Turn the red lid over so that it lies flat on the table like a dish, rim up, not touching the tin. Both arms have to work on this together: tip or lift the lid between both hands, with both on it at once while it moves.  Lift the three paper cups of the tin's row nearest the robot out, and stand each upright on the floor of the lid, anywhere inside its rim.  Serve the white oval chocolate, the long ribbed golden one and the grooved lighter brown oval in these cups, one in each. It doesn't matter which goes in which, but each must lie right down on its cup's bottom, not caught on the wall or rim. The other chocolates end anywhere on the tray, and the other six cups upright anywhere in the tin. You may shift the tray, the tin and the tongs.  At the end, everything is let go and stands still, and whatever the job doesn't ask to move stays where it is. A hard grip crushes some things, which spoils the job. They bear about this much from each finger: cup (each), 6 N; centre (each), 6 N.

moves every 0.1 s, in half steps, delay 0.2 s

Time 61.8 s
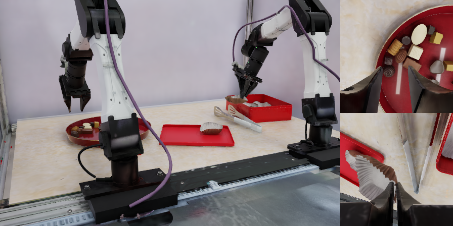C515 R565567552460592501589539522004 L415570522470579554588501548038

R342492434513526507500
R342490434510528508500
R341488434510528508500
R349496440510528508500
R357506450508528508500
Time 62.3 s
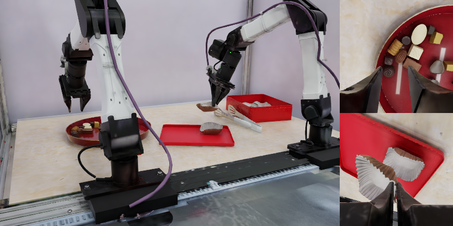C515 R535569532461592504591537520004 L415570522470579554588501548038

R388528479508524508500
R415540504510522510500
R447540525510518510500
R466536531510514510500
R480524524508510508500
